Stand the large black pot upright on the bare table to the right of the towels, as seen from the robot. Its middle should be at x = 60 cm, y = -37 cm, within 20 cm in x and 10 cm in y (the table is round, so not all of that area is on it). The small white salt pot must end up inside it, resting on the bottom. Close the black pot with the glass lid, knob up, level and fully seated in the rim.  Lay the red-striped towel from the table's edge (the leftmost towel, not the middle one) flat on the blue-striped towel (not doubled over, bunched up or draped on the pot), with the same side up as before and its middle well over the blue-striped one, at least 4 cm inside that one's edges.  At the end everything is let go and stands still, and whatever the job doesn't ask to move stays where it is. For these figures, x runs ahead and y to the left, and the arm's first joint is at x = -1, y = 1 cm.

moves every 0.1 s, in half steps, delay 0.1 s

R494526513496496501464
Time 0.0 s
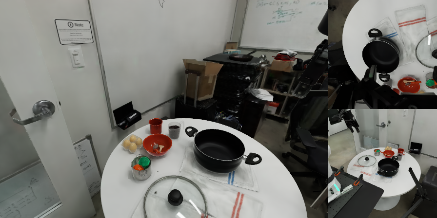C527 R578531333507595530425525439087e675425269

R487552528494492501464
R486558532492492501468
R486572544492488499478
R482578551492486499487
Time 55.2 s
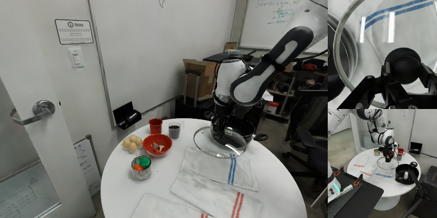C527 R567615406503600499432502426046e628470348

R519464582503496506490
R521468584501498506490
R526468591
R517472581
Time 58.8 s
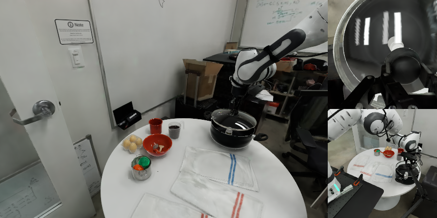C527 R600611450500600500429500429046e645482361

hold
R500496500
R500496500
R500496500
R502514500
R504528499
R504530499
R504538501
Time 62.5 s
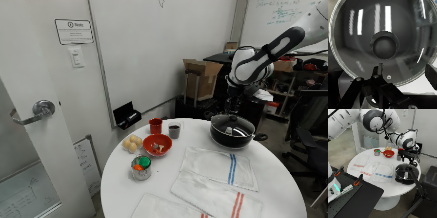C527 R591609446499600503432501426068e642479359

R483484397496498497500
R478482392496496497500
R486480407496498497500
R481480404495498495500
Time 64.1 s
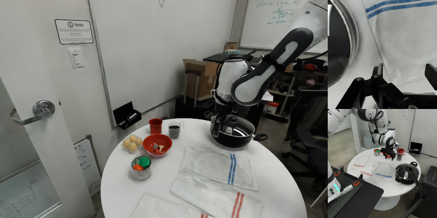C527 R564615406498600501445500416068e629471349

R483506419499496496500
R479514414499496496500
R491510429
R487516429499498496500
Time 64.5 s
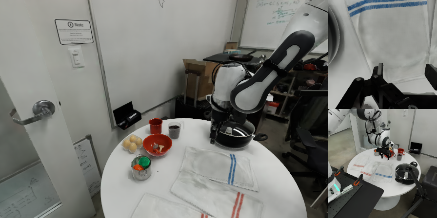C527 R558618396498600501449500414068e624471346

R485520429499496496500
R480526422499496494500
R490520437
R485522433499498494500
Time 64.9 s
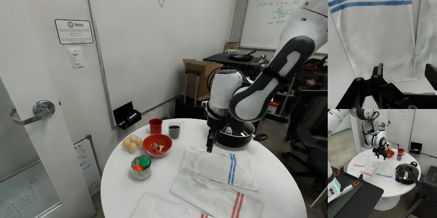C527 R552621387498600501453500412068e620473344

R481522434499496496500
R475526429499496496500
R485520444
R480522442501498496500
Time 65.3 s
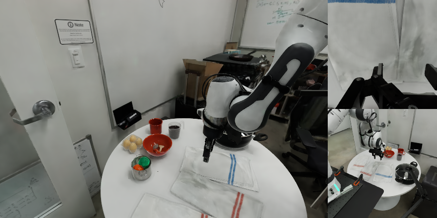C527 R546625377498600500456499410068e615475341

R476524443501498496500
R469528435501496496500
R479522450
R475524447501498496500
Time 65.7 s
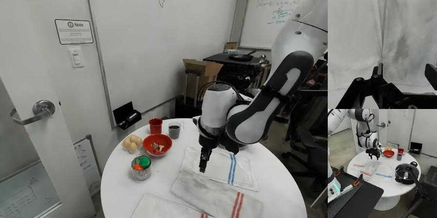C527 R541629367498600500460499408068e611478338

R473526447501496496500
R468530438501496496500
R476524453
R473526449501500496500
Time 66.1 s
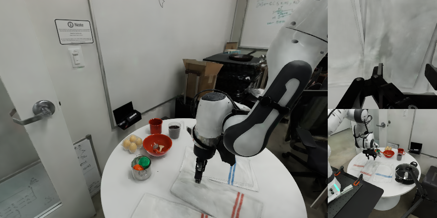C527 R535633358498600499464499407068e606481334

R471526447501500496500
R468528444501498496500
R476524453
R478522458503502496500
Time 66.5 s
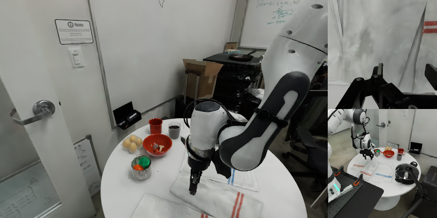C527 R528637350498600499467499406068e602486330

R483518466503504496500
R488516471503506494500
R491512477501506494500
R495510480501506494500
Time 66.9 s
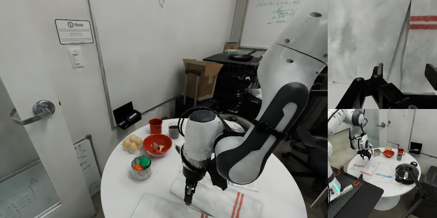C527 R524640343498600500468499405068e599489326

R500508486501506494500
R504506487501506494500
R506506487501506492500
R506504487501506492500
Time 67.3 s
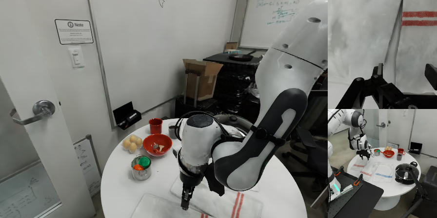C527 R521642340497600500468499405068e597491325

R506504487501506492500
R509502491501506492500
R514500496501506492500
R516498500501506492500
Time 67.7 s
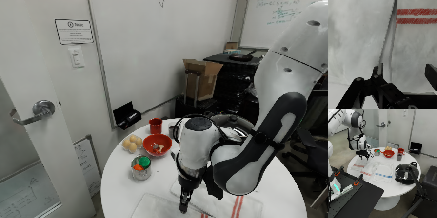C527 R520643338497600500468499405068e597493324

R518496502501506492500
R518496502501506492500
R518496502501506492500
R516496500501504492500
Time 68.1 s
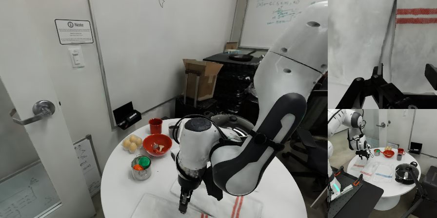C527 R520643338497600500467499406068e597493324

R512494500501502494500
R508492499
R504492499
R504492501
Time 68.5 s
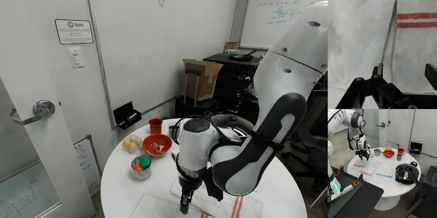C527 R521644338500600500466500406068e596493324

R502492502
R502492502
R504496499
R504498497
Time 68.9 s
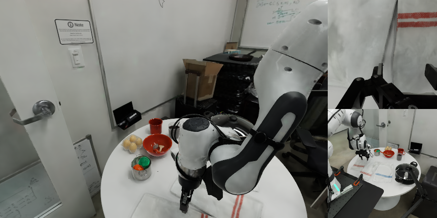C527 R521643339500600501466501406068e596492323

R506500497
R505500495
R506500497
hold
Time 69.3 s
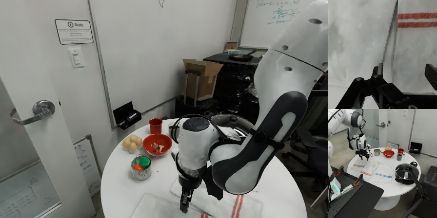C527 R521643339500600501466501406068e596492323

hold
hold
hold
hold
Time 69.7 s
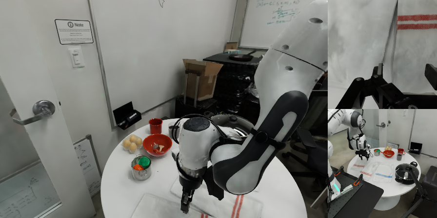C527 R522643338501600501466501406068e597492323

hold
hold
R494506501500500502466
R492512501500500502466
R490514501500500502469
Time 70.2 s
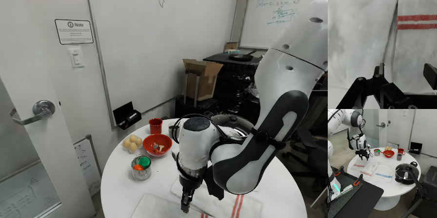C527 R522643339501600501466501406059e597492323

R486520502500500502479
R484526504500500502488
R482528504
R478534505
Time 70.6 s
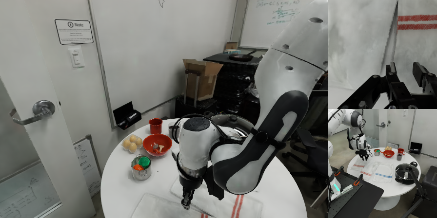C527 R522643339501600501466501406033e597492323

R474536505
R472538506
R474540505
R474542505
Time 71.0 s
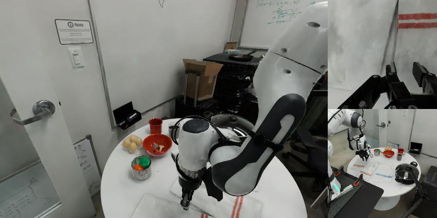C527 R521645339501600501466501406033e596494323

R476540505
R478540505
R480540505
R480540505
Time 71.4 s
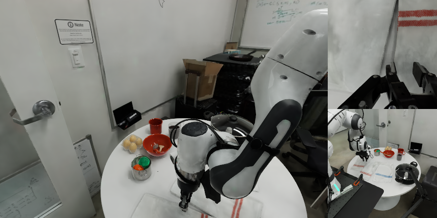C527 R520647339500600501466501406033e596497323

R482540504
R484542504
R484540504
R484540504500496500500
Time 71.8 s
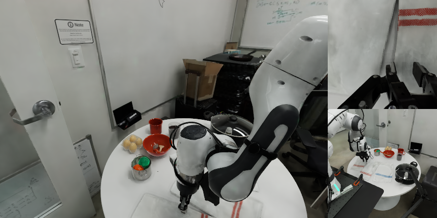C527 R520650339500600501465501406033e595499323

R485540506
R485540506
R487542506
R487542506
